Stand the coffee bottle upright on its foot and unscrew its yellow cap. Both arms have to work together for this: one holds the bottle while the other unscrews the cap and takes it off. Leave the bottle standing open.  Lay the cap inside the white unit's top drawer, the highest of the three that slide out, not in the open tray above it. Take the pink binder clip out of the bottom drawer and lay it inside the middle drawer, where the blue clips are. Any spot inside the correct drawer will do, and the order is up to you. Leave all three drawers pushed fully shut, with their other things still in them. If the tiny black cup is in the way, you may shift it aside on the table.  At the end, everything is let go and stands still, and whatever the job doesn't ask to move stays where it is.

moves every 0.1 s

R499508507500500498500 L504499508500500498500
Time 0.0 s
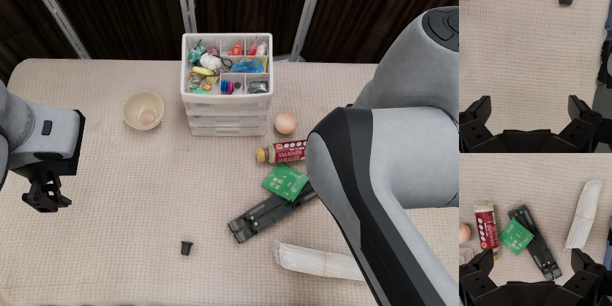C567 R550637301501600499506498400085e554551185 L425639295500600496504496400085e429551180

R499516513501499496500 L507498517500500496500
R498528522501498493493 L512497527501501493500
R498538528500498490493 L516498536501501490500
R499542529500499490500 L517499539500502489500
R499545530499499489495 L518500542500502489494
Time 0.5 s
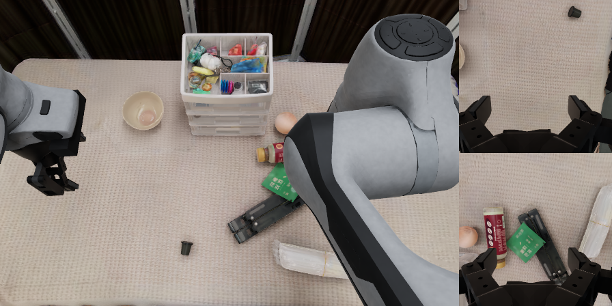C567 R548645309508600501508501400077e552548193 L428636303507600499504498400084e428548186

R500545532500499489495 L518500544500502488494
R501544533500499489500 L519499545500502488500
R501544535500499489495 L519499546500502488500
R500543536500499489495 L519499548500502488500
R500543537500499489500 L519499548500503488500
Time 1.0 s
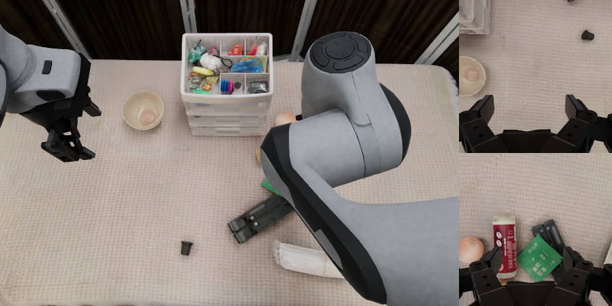C567 R547659319521598503511501401068e549544212 L435635317520598499503499400079e426544200

R498545537500499490500 L519499548500503488495
R496547535500499491500 L519499548500503488495
R495548534500499492500 L518499546501502489500
R496537526500500494500 L513501535500502492500
R496534522500500495500 L512501531500502492500
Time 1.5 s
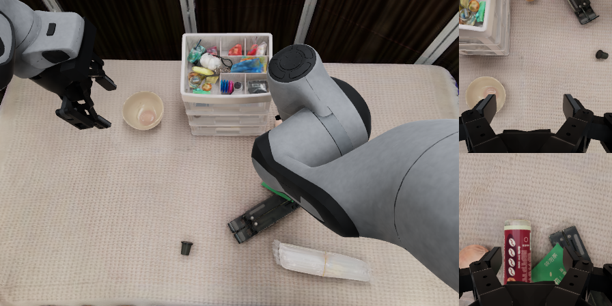C567 R546673328531595504513500401068e548544232 L440633330532595500502499400074e425543214

R496531519500500496500 L511501527500502493500
R497529517501500497500 L511500525500502493500
R496527515501500497500 L510500522500502494500
R497524513 L510500519500502494500
R498519511 L508500515500502495500
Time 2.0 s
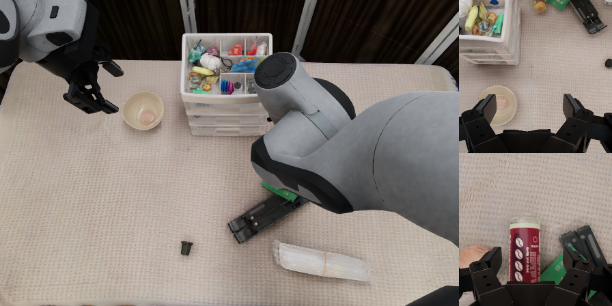C567 R545681332535594505514500401068e548546243 L443633338537593501502501400074e425543221

R498517510 L507501512499502495500
R498515509501500499500 L507501511499502496500
R498515508 L507501510499502496500
R498515508501500498500 L507500510499502496500
R497516507 L507500510499502495500
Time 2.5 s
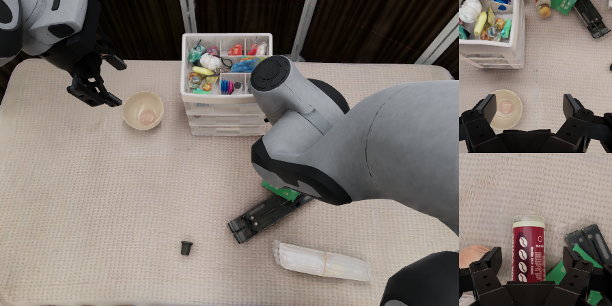C567 R544685334536593505514500401068e548548247 L444632341539592502502501400074e426544224

R497513507 L506501507499502496500
R497511505 L505501505498502497500
R498508505 L504502502498503497500
R498506504 L504501501498503497500
R498506504 L504501501499502497500
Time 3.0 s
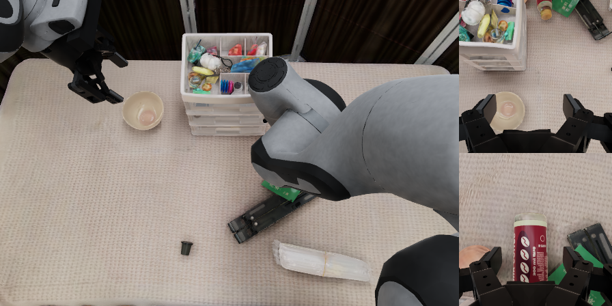C567 R544686335537593505514500401068e548548249 L444632343541591501501501400074e426544226

R498506503 L504501501499502497500
R498506503 L504501501
R498504502 L502501501
R499502501
hold
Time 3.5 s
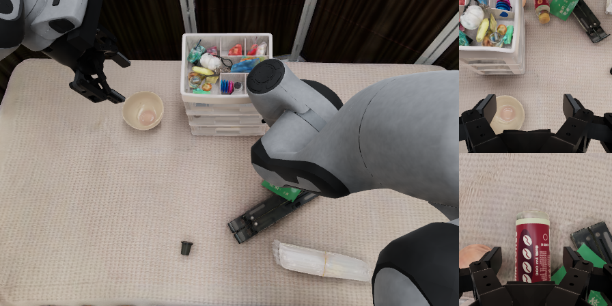C567 R544688335537593505514500401068e548549251 L445633343543590500499500400074e426544227

hold
hold
hold
R500507499
R500516499
R499524499
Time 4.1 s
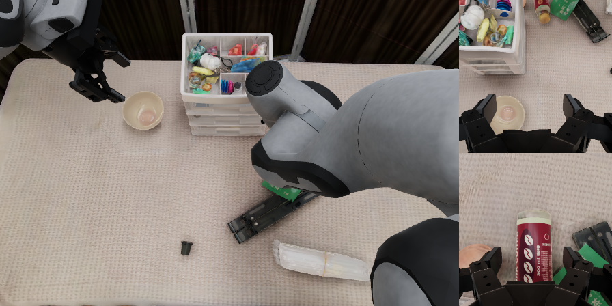C567 R543689336537593506514501401068e548550252 L445633343543590500499500400074e426544227

R499530498
R500524499
R501522501
R501519503
R501517503
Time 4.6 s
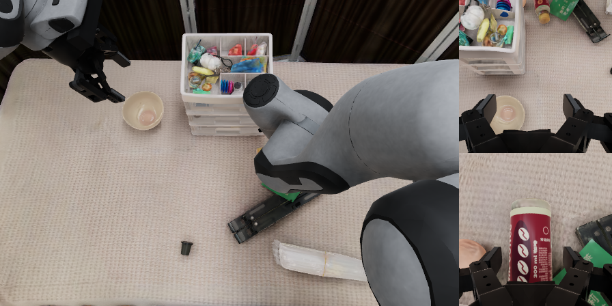C567 R543698335537593506514500401068e549553259 L445633343543590500499500400074e426544227

R501515503
R502513502
R502512502
R502511502
R502511502
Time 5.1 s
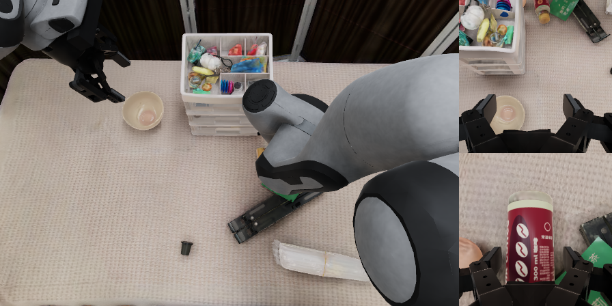C567 R542702335537593506514500401068e549555262 L445633343543590500499500400074e426544227

R502510502
R502508503500500500460
R502505503500500500460
R502503503500500500460
R503501502500500500460
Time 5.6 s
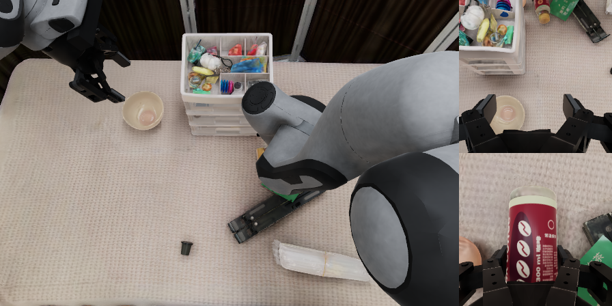C567 R542704335537593505514500401049e549556264 L445633343543590500499500400074e426544227

R503501501500500500460
R503502501500500500460
R503502501500500500460
R502501500
R502501500
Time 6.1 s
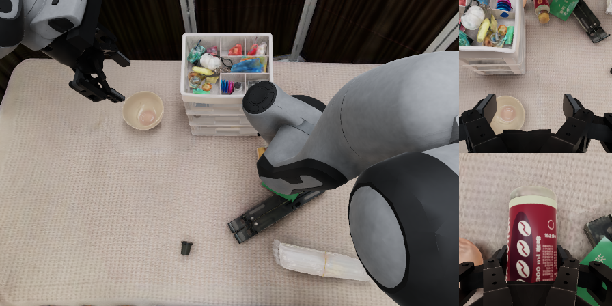C567 R542704335537593506514501401048e548556264 L445632343543590500499500400074e426544227

R501501500
R501501499
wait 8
R500491499499500502490
R500480499498500505490
R501467500498501512490
R501455500498502518490
R504455501499502522490
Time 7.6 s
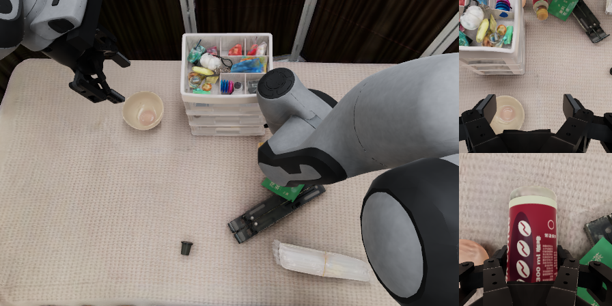C567 R542701336528596502513498401048e550554262 L445633343543590500499500400074e426544227

R507460499499502524490
R507468496499502525490
R506475495499502526490
R505479496499502526490
R504481498500502526490
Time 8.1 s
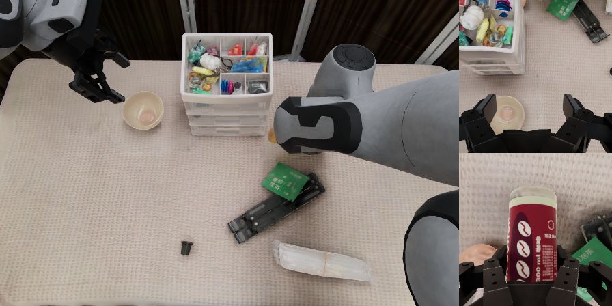C567 R547692338493600499508499400048e556550254 L445633343543590500499500400074e426544227

R504482498500503526490 L512501501500502502500
R503482499499503527490 L524501502500504503500
R500481501499502525490 L538502504501507505500
R498481504500501523490 L547503506501508506500
R495483506500501521490 L549503508502509508500
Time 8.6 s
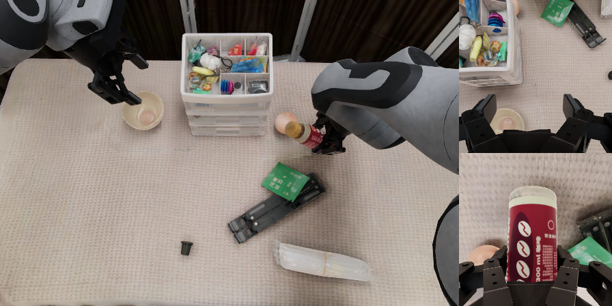C567 R552690337466594499503500400048e561551253 L456633341541591497492500400074e427544227

R491486506500500516490 L535503510501506507500
R490488506500500516490 L534504513502506507500
R489488507500501518490 L534506514502506507500
R490487507500501520490 L540507515502507508500
R492487507501501517490 L536507514502506507500
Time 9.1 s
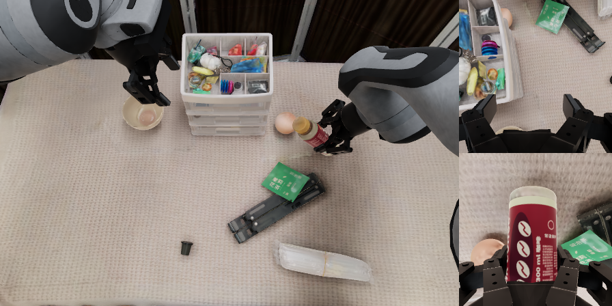C567 R553689338451587499500499400048e565552255 L470633341536593495483501401074e430544229

R493487508502501517490 L539507514502506507500
R491487508502502518490 L541508514502507507500
R490487508502502520490 L545508514502507508500
R490487508503502517490 L538507514502506507500
R492488508503502518490 L540508514503506506494
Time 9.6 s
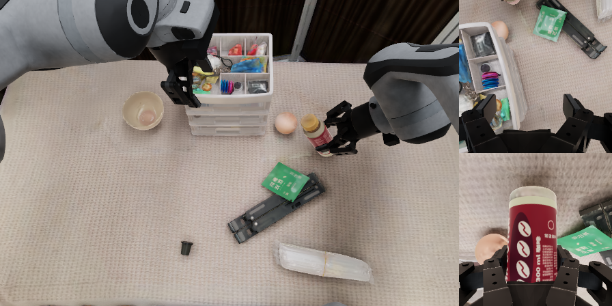C567 R554689338437578501497498400048e571555258 L485634341530595494474502403073e433545233

R491487508503502519490 L541509514503506506494
R491486509503502520490 L545510514503507507500
R492486510504502517490 L539509513503506506500
R493486510504502518490 L542510514503506506500
R493486510504503519490 L543511514503506506500
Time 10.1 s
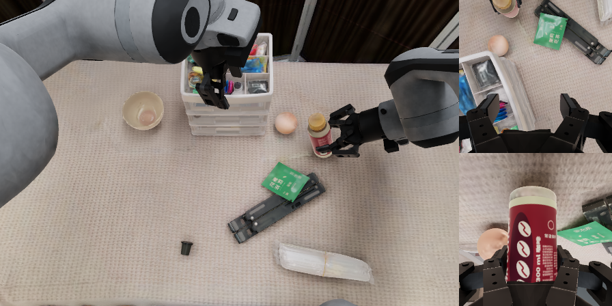C567 R555690338426567503494498400048e576558260 L498636340525597493466502406068e437547237

R493485510504503520490 L547512514504506506500
R494485511504503517490 L541510514503505505500
R494485511505502517490 L543512513504505505500
R493484512505503518490 L544513514504505505500
R493483512505503519490 L549515514504506505500
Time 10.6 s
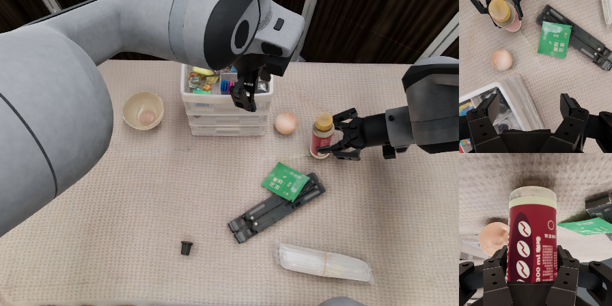C567 R555690338416554507490497400048e583562263 L512639340520598494459503409068e441549242

R494483512505503516490 L542513514504505504500
R495483512505502514490 L544515514504505505494
R495482512505502512490 L545517514504505505494
R494482512504501511490 L549519514504506505500
R493481512504501510490 L543517514504505504500
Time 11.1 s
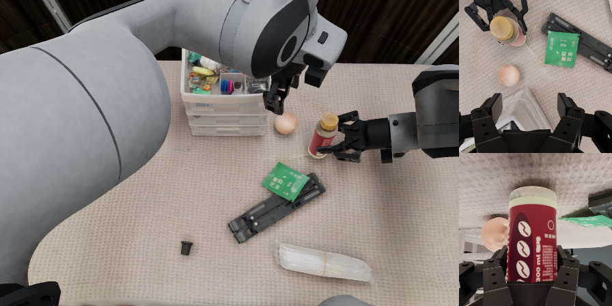C567 R555691339410544509488497401048e588567265 L528643340514599496451504413062e448554249

R493484511504501508490 L544520513503505505500
R494487511505501507490 L544522513504505505500
R494489510505501506490 L548525513504506506500
R494490510505501505490 L541522511503504505500
R494492510504501505490 L538524510502504505500
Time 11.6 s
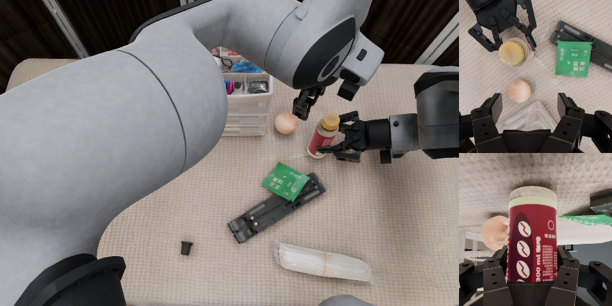C567 R555691339409541510488497401048e590568266 L541650340509600499444504417062e456560255

R493493510504501504490 L533524509502504505500
R493495510504501504490 L529523509501504506500
R493496510504501504490 L526521508501504506500
R493496510504501504490 L523519507501503505500
R493497510504501503490 L518515507501502505500
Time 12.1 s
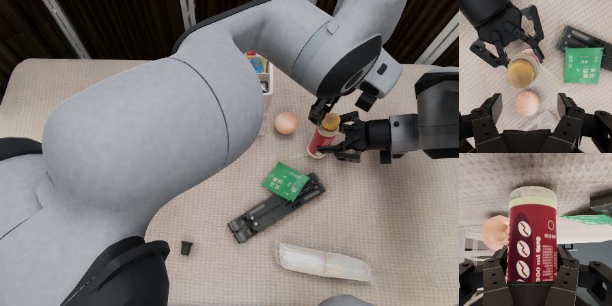C567 R556691339409540510488496401048e590568266 L550656340505600500439503421062e462566259

R493498510504501503490 L514513506501501504500
R493498510504501503490 L511512506500501504500
R493499510504501503490 L510511505500501504500
R493500510504501503490 L509512505500501504500
R493501510504501503490 L510512505501501504500
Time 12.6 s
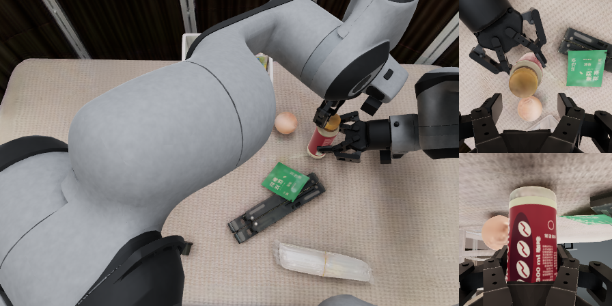C567 R556691339409540510488496401048e590569266 L553659340504600499438502422062e465569260

R493501510504501503490 L510512504501501504500
R493501510504501502490 L508510505501501504500
R493501510504501502490 L506508505501500504500
R493501510504501502490 L504506506501499503500
R493501510504501502490 L503505506500499503500
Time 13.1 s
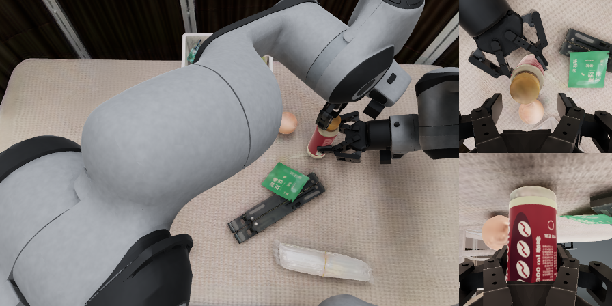C567 R556691339409539510488496401048e590569266 L554661340503600499437501423062e466570261

R493501510504501502490 L503505506500499503500
R493501510504501502490 L503505506500499503500
R493501510504501502490 L504505505
R493501510504501502490 L504503503
R493501510504501502490 L503501502
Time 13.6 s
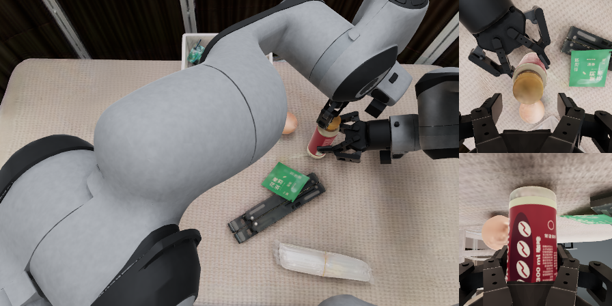C567 R556691339409539510488496401048e590569266 L555662341500600499437500422062e468573262

R493501510504501502490
R493501510504501502490
R493501510504501502490 L499498500
R493501510504501502490 L498499499
R493501510504501502490 L498500499
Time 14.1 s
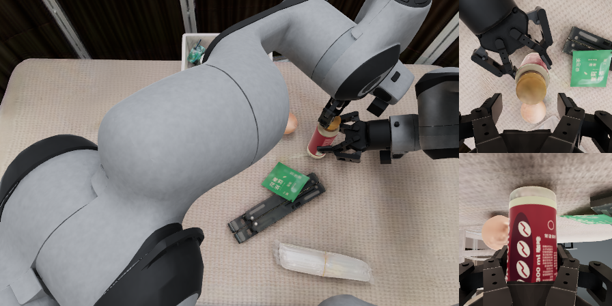C567 R556691339409539510488496401048e590569266 L555662341500600499437500422062e468573263

R493501510504501502490 L498500498
R493501510504501502490 L498500498
R493501510504501502490 L498500498
R493501510504501502490 L498500498
R493501510504501502490 L498500498
R493501510504501502490 L498500498
R493501510504501502490 L498500498
R493501510504501502490 L498500499
R493501510504501502490
R493501510504501502490
R493501510504501502490 L499498500
R493501510504501502490 L499498500
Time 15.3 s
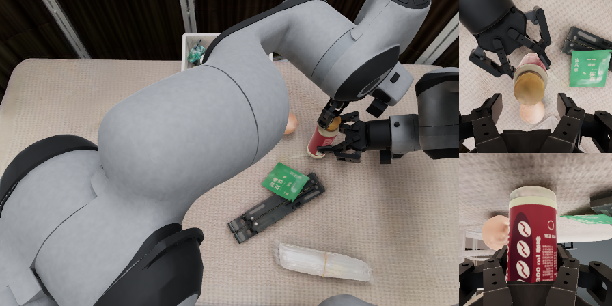C567 R556691339409539510488496401048e590569266 L555662341500600499437499422062e468573263

R493501510504501502490
R493501510504501502490
R493501510504501502490
R493501510504501502490
R493501510504501502490
R493501510504501502490
R494501507504501502490 L504500498
R496501505504501502490 L506500496
R498501502504501502490 L508500494
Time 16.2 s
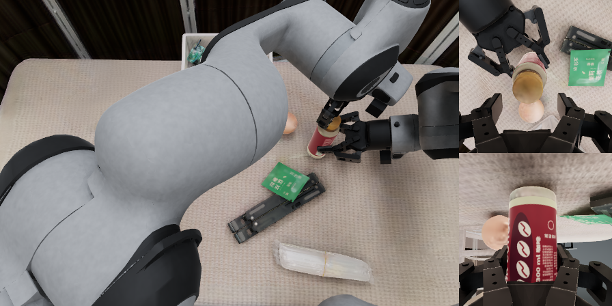C567 R556691339409539510488496401048e590569266 L555662341500600499437499422062e468573262

R498500501504501502490 L509500493
R500501500504501502490 L509501493
R501501498504501502490 L509501493
R500501498503501501490 L507501494
R500501498503501501490 L506501496
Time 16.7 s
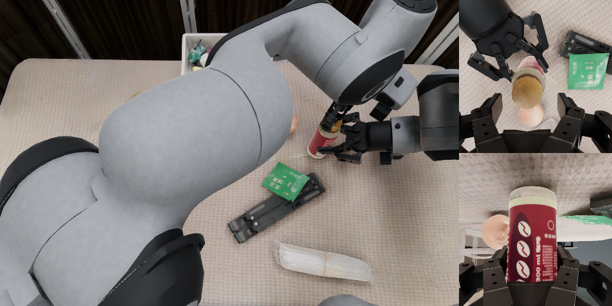C567 R556691338408538510488498401048e591569266 L556662339499600499437499423062e469573262

L505501498
L504500498
L504500499
L504500499
L504500499
L503500499
